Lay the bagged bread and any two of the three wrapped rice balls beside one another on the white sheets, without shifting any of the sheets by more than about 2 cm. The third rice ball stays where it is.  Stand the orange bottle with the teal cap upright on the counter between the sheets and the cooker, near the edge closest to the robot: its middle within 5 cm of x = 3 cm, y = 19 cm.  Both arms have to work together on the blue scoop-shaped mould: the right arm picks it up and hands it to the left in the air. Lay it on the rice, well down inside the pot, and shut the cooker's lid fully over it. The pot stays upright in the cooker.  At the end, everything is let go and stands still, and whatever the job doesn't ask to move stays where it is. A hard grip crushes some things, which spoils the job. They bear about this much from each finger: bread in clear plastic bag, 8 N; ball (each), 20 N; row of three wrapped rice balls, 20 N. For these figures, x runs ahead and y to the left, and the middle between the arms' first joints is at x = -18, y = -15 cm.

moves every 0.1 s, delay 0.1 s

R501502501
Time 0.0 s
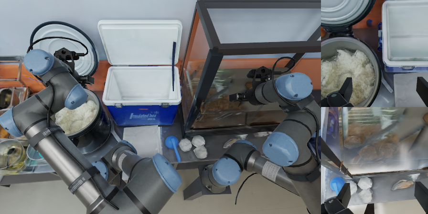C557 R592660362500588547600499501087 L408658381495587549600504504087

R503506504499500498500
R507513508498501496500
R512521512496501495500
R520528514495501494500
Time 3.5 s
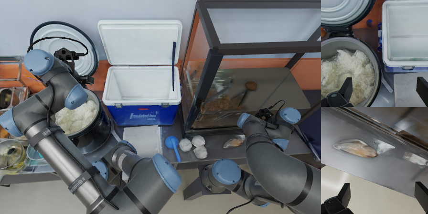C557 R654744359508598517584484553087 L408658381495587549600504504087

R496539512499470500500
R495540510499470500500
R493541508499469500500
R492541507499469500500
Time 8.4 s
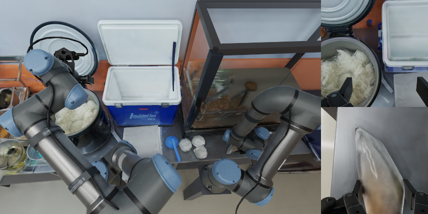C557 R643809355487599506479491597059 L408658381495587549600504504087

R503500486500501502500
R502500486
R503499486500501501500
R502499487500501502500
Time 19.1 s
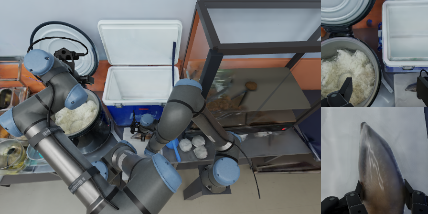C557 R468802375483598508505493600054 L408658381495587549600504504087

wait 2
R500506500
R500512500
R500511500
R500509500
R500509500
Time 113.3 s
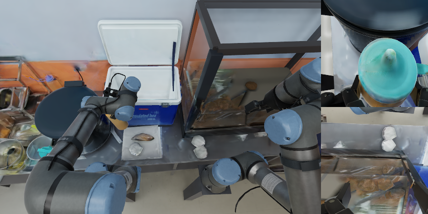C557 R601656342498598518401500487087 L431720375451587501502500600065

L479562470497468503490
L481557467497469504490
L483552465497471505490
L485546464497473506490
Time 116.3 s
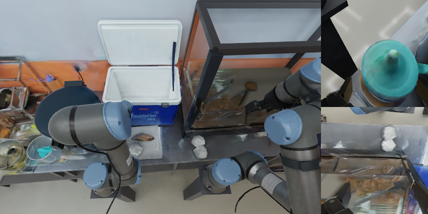C557 R601656342498598518401500487087 L419767345457578454427500568088

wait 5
L501498501
L502496502
L506490505
L508486508
L514476514
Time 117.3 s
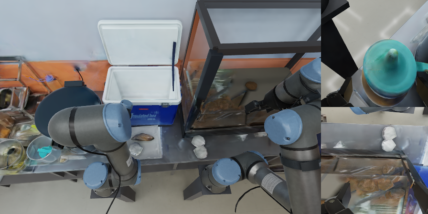C557 R601656342498598518401500487087 L420764346457578454427500568088

L517470518
L519464520
L518464518
L516463516
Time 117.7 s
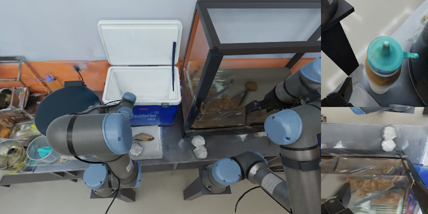C557 R601656342498598518401500487087 L426753353457577454427500568088

L515462515
L509475509
L504489504
hold
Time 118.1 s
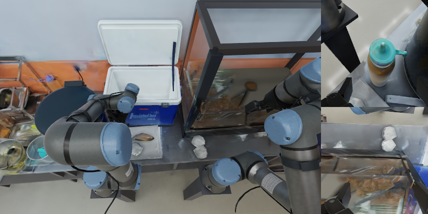C557 R601656342498598518401500487087 L430743357457578454427500568088

hold
L504501502500502499500
L516506506500508496500
L534512511499518492500
L554519515497527489500
L572524514496535486500
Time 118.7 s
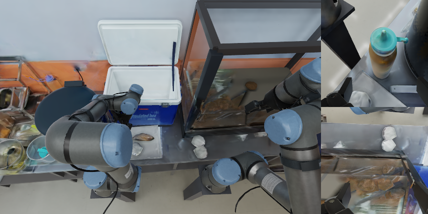C557 R601656342498598518401500487087 L438746359456580460437505578088

L587529509495541484500
L598531499494546482500
L606533488493549483500
L608533474492550483500
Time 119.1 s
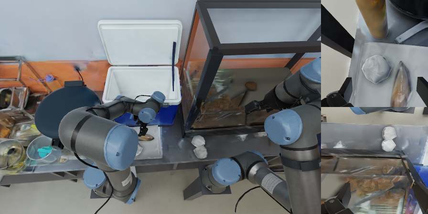C557 R601656342498598518401500487087 L475758362458589481496519598088

L605532462492550485500
L596529452492548486500
L585526448493543488500
L569522449494537490500
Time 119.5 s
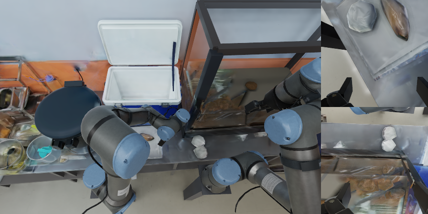C557 R601656342498598518401500487087 L512769348468595496557523579088

L551517457495528493500
L530511472497518496500
L513505488499507499500
L503501498
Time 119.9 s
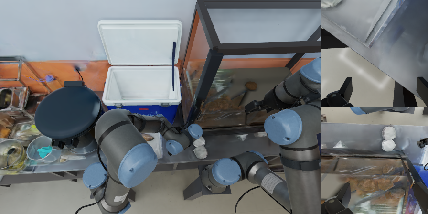C557 R601656342498598518401500487087 L525773337474597499577521561088

hold
hold
hold
L516504504500504498500
L556516513501512493500
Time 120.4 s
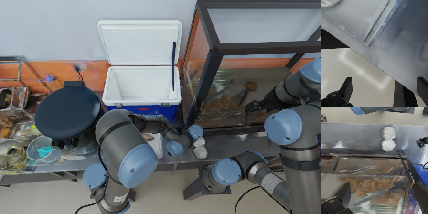C557 R601656342498598518401500487087 L526774337474597499577521560088

L603532519502522488500
L630546516503527485500
L624549506503527486500
L587538499502519490500
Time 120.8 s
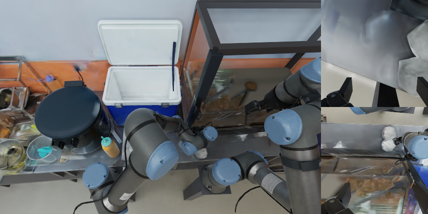C557 R601656342498598518401500487087 L562785344489599508592507538088

L540519498501510495500
L509505499
hold
hold
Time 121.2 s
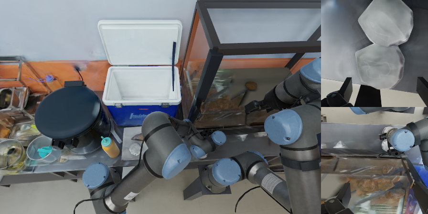C557 R601656342498598518401500487087 L578792345497599510597500526088

hold
L500506500500499500493
L499512501500498500493
L498517502500498500493
L498516502
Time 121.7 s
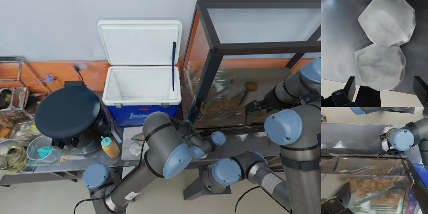C557 R601656342498598518401500487087 L578795345497599510596500527080

L498515502500498500500
L498512501
L499511502
L499511502
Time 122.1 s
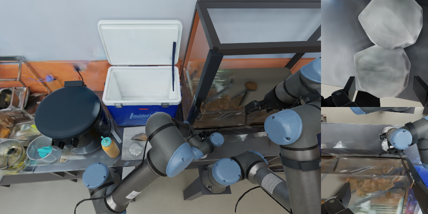C557 R601656342498598518401500487087 L577800345497599510596500529080

L499512502
L499510502
L499509502
L500508502
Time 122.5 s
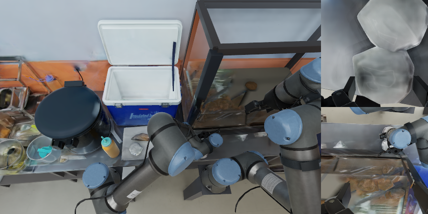C557 R601656342498598518401500487087 L577803345497599510596500529080

L500508501
L500507501
L500506501
L500506501
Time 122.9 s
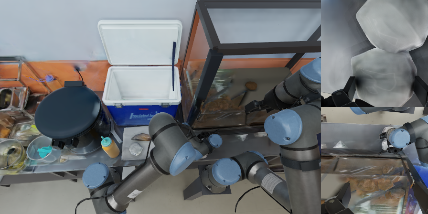C557 R601656342498598518401500487087 L577806346497599510596500529080

L500505501
L499505501
L499504502
L499504502
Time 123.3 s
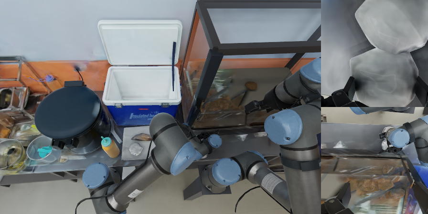C557 R601656342498598518401500487087 L577807346497599510596500529080

L499504501
L500504501
L500504501
L500504501
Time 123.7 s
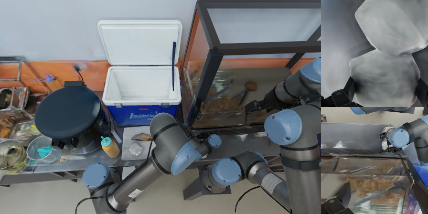C557 R601656342498598518401500487087 L577808346497599510596500529080

L500503501
L500504501
L500503501
L499504501
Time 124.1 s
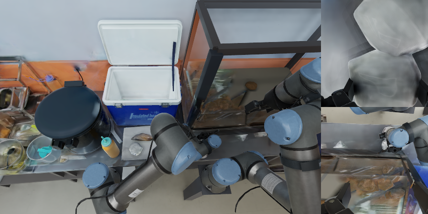C557 R601656342498598518401500487087 L577809346497599510596500529080

L500503501
L499504501
L500503501
L500502501
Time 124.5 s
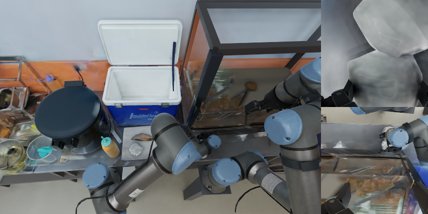C557 R601656342498598518401500487087 L577810346497599510596500529080

hold
L499501500500500500490
L499501500500500500490
L499501500500500500491
hold
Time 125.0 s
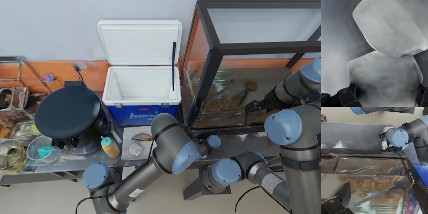C557 R601656342498598518401500487087 L577810346497599510596500529071

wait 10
L500500500500500500505
L500500500500500500505
L500500500500500500505
hold
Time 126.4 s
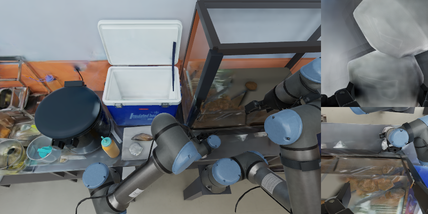C557 R601656342498598518401500487087 L577810346497599510596500529075

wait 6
L500500500500500500494
L500500500500500500494
L500500500500500500494
hold
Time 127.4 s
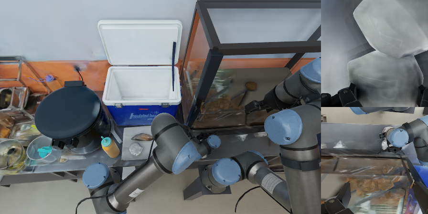C557 R601656342498598518401500487087 L577810346497599510596500529070

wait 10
L500497500
L501495500
L501487500
L502480500
L496464499
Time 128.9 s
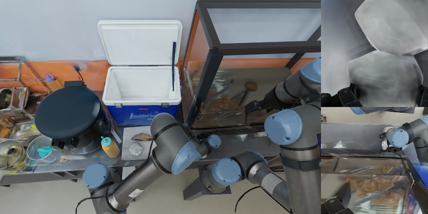C557 R601656342498598518401500487087 L577808346497599510596500529070

L489454498
L477450499
L469454500
L477472500
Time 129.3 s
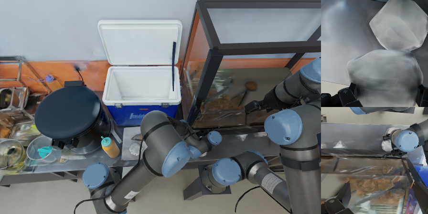C557 R601656342498598518401500487087 L571793345497599510596500529070

L491487500
hold
hold
hold
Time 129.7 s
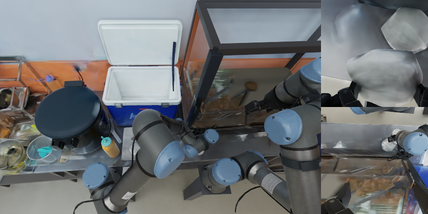C557 R601656342498598518401500487087 L567788345497599510596500529070

hold
hold
hold
hold
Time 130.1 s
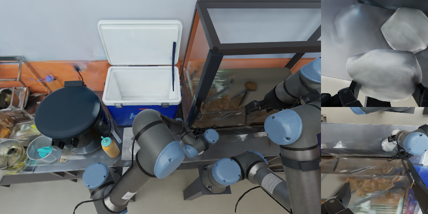C557 R601656342498598518401500487087 L567788345497599510596500529070

L490505502500498500500
L464517506500494500500
L431530508500489501500
L411533505500486500500
L413527499500486500500
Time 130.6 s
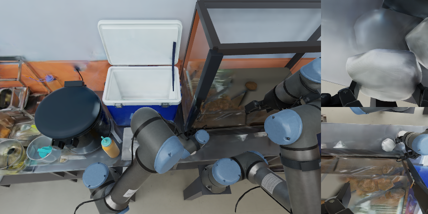C557 R601656342498598518401500487087 L551795346496599510593500537070

L437516496500490500500
L470506497500495500500
L493500500
hold
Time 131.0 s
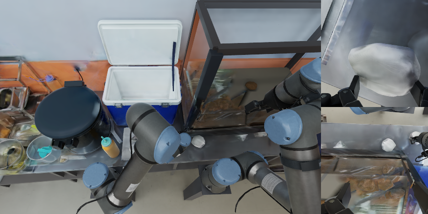C557 R601656342498598518401500487087 L531801344495599509588500547070

hold
hold
hold
L488501506500497500500
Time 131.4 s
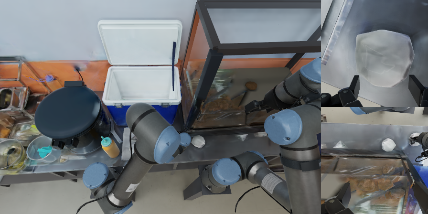C557 R601656342498598518401500487087 L531801345495599509588500547070

L458505519500488500500
L421507530500478500500
L395506530500470500500
L390502518500469500500
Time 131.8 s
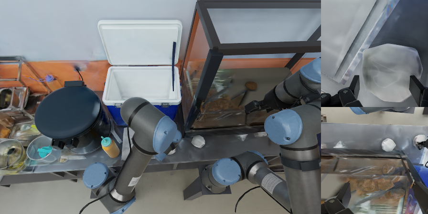C557 R601656342498598518401500487087 L508803353494599508575499566070

L404499505499472500500
L436497497499481500500
L472498498500491500500
L494499499
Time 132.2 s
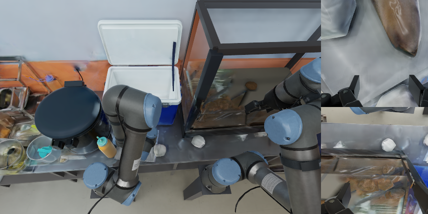C557 R601656342498598518401500487087 L481802352492600505554500584070

hold
hold
hold
hold
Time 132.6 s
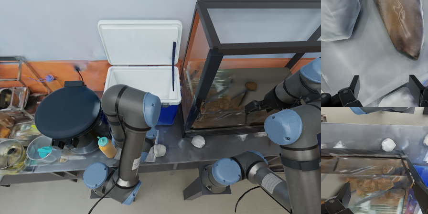C557 R601656342498598518401500487087 L481802352492599506554500584070

hold
hold
hold
hold
L497477503500500500518
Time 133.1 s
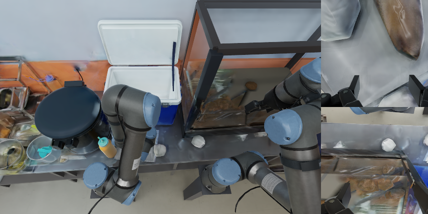C557 R601656342498598518401500487087 L481802352491599506554500584070

L494454506500500500518
L492436510500500500517
L492437509500500500505
L492437510
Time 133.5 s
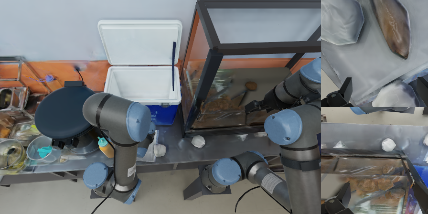C557 R601656342498598518401500487087 L479786354491599505554501584088

L492437510
L492437510
L492437509
L492437510
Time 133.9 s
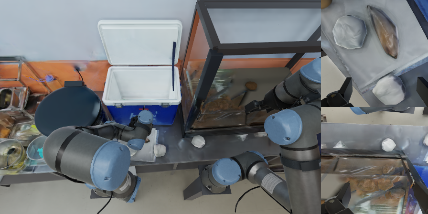C557 R601656342498598518401500487087 L476763357491599505554501584088

L492437510
L494460506
L497483503
hold
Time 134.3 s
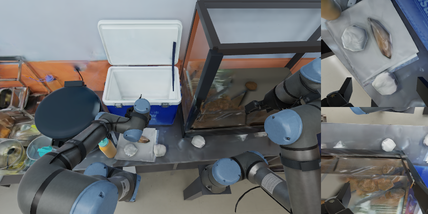C557 R601656342498598518401500487087 L473744359491599506554500584088

hold
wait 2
L498496504
L494487514501497498500
L485473528502495495500
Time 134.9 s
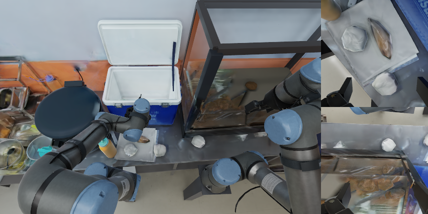C557 R601656342498598518401500487087 L473744360491599506554500584088

L474459541504492492500
L462445548506490491500
L450433550508488491500
L439422547510487492500
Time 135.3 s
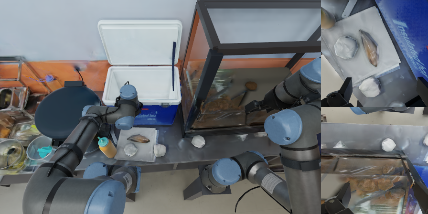C557 R601656342498598518401500487087 L462728375500599511544490589088

L430415540513487493500
L425411529514487494500
L424410517515488496500
L428412505514488498500
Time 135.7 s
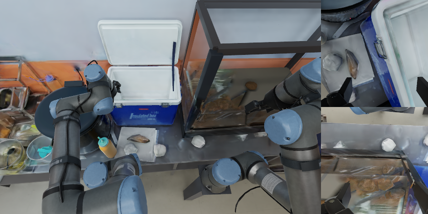C557 R601656342498598518401500487087 L436697387505596528528472592088

L437418495514489500500
L447427488513490502500
L460440486511492503500
L472455487508494503500
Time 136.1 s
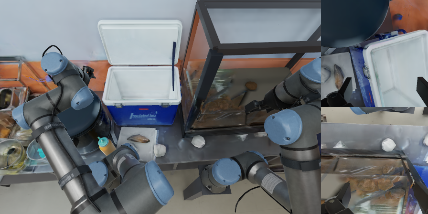C557 R601656342498598518401500487087 L413668385499590544516457589088

L484473491504496502500
L493488496
L499497499
hold
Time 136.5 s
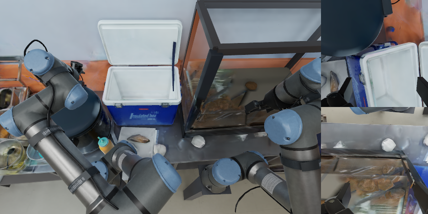C557 R601656342498598518401500487087 L408658382494587548513453587088

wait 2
R497501504500499500500
R487505513499492500500
R471510526499483499500
R453516535498474499500
R437521538497468498500
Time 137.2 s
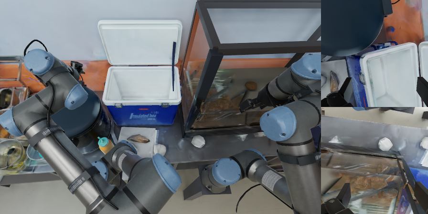C557 R595658348496598517403501474087 L408658382494587548513453587088

R425525535497464497500
R417527526497462497500
R415527516498462497500
R418527505497465497500
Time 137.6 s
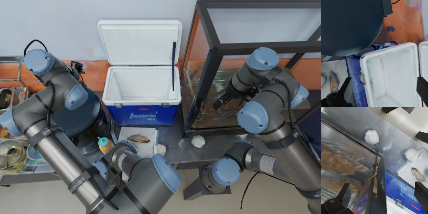C557 R567667358493599511425502434087 L408658382494587548513453587088

R428525497498469497500
R444520493498476498500
R465513493499485499500
R484506496500494500500
